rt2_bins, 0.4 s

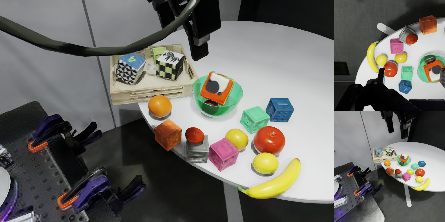R 369 -189 366, 23 -8 -97, 25 97 -2, 75. Camera 163 -394 519, 46 54 -70, 76 -65 -1

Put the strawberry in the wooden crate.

0 149 134 87 133 141 132 24
